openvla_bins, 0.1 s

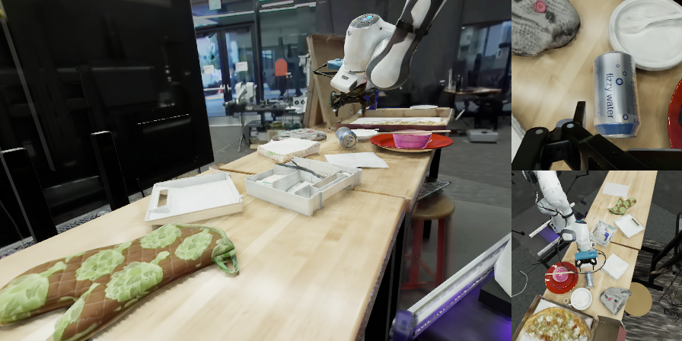R 341 -204 982, 16 55 82, 98 -4 -17, 88. Camera 276, -9 -94 -32

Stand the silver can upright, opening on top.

128 130 129 128 128 128 255
